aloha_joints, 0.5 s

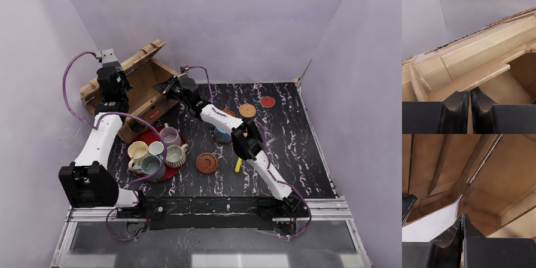R joints 44 150 133 22 -8 67, 495 245 248, 62 78 9, 37 -19 -91, 0. L joints 2 82 72 2 -17 -2, 460 370 331, 94 32 -14, 33 -94 0, 0. Camera -125 23 852, 51 2 -86, 0 -100 -3
[0.041, 1.435, 1.262, 0.030, -0.296, -0.039, 0.00, 0.765, 2.616, 2.321, 0.382, -0.140, 1.174, 0.00]

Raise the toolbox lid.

[0.222, 1.711, 1.749, -0.126, -0.136, -0.014, 0.00, 0.750, 2.186, 1.694, 0.512, -0.127, 1.125, 0.00]
